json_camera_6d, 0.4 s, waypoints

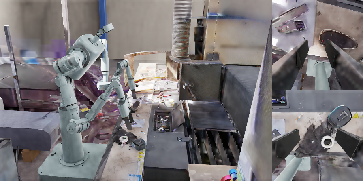R -35 215 1543, 28 91 32, -10 36 -93, 88. L -16 50 2095, 21 92 34, 10 33 -94, 42. Camera 844, 0 -94 -34
{"right": {"position": [-0.035, 0.215, 1.543], "rotation": [0.956, -0.222, -0.192, -0.102, 0.362, -0.927], "gripper": 0.088}, "left": {"position": [-0.016, 0.050, 2.095], "rotation": [0.973, -0.229, 0.025, 0.101, 0.326, -0.940], "gripper": 0.042}}

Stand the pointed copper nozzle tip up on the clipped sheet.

{"right": {"position": [-0.035, 0.215, 1.543], "rotation": [0.956, -0.223, -0.192, -0.102, 0.362, -0.927], "gripper": 0.088}, "left": {"position": [-0.054, 0.093, 2.032], "rotation": [0.959, -0.234, -0.159, -0.070, 0.347, -0.935], "gripper": 0.041}}
